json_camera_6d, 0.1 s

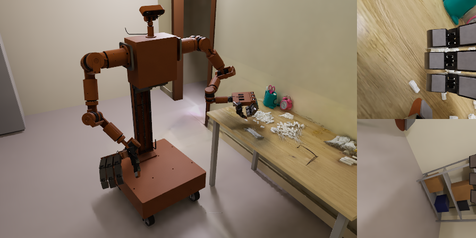R -259 312 1470, 46 89 4, 71 -39 59, 114, tips -129 -30 147, -226 -162 111, -205 -196 107, -176 -221 95. L 504 -20 2038, 0 83 56, 74 -38 55, 24, tips -136 66 123, -120 93 121, -96 119 121, -72 142 109. Base. Camera 987, 0 -88 -47
{"right": {"position": [-0.259, 0.312, 1.470], "rotation": [-0.538, 0.246, 0.806, 0.706, -0.390, 0.591], "gripper": 0.114, "thumb": [-0.129, -0.030, 0.147], "index": [-0.226, -0.162, 0.111], "middle": [-0.205, -0.196, 0.107], "ring": [-0.176, -0.221, 0.095]}, "left": {"position": [0.504, -0.020, 2.038], "rotation": [-0.670, -0.420, 0.612, 0.742, -0.377, 0.554], "gripper": 0.024, "thumb": [-0.136, 0.066, 0.123], "index": [-0.120, 0.093, 0.121], "middle": [-0.096, 0.119, 0.121], "ring": [-0.072, 0.142, 0.109]}, "base": [0.000, 0.000, 0.000]}

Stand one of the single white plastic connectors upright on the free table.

{"right": {"position": [-0.259, 0.313, 1.470], "rotation": [-0.539, 0.246, 0.806, 0.706, -0.390, 0.591], "gripper": 0.114, "thumb": [-0.129, -0.030, 0.147], "index": [-0.225, -0.162, 0.112], "middle": [-0.205, -0.196, 0.107], "ring": [-0.176, -0.221, 0.095]}, "left": {"position": [0.507, -0.020, 2.037], "rotation": [-0.667, -0.410, 0.622, 0.745, -0.371, 0.555], "gripper": 0.023, "thumb": [-0.136, 0.065, 0.123], "index": [-0.121, 0.093, 0.121], "middle": [-0.096, 0.119, 0.121], "ring": [-0.073, 0.143, 0.110]}, "base": [0.000, 0.000, 0.000]}
